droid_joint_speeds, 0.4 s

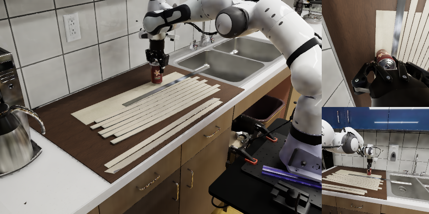R joints -11 60 2 -53 -2 113 -99, 774 -141 266, 0 0 -100, -100 5 0, 58. Camera -171 959 881, 56 -67 -50, -77 -64 0

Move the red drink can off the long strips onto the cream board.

[0.00, 0.02, 0.00, 0.03, 0.00, -0.01, 0.00, 0.13]
